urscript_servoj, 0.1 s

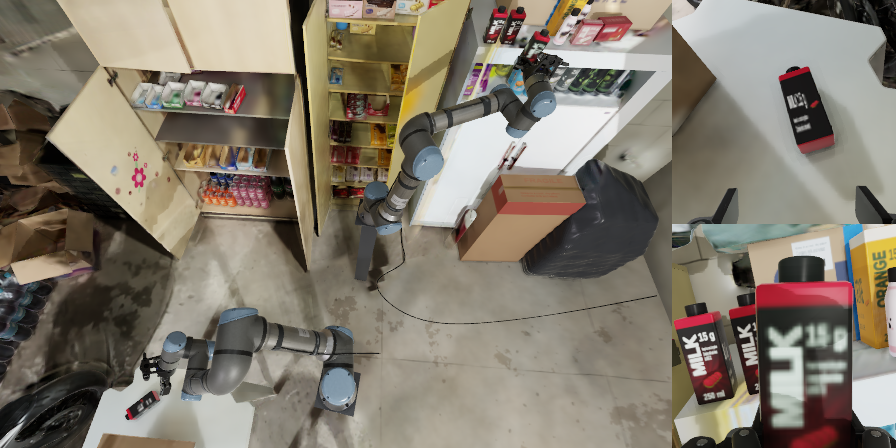R joints 119 -102 -70 -19 154 0, -482 -824 914, 7 -99 -8, -98 -5 -18, 51. L joints -78 -139 -96 -7 116 -17, 734 571 161, 32 52 -79, 62 -75 -23, 79. Camera -11 518 1725, 11 -48 -87, -98 -22 0
servoj([2.0777, -1.7829, -1.2276, -0.3244, 2.6921, 0.0016]) # right
rq_move(107) # right
servoj([-1.3623, -2.4248, -1.6792, -0.1218, 2.0243, -0.3017]) # left
rq_move(24) # left

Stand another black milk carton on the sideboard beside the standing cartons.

servoj([2.1638, -1.9640, -0.9970, -0.2251, 2.6683, -0.0046]) # right
rq_move(224) # right
servoj([-1.3041, -2.6457, -1.4567, -0.0213, 1.9845, -0.4465]) # left
rq_move(23) # left
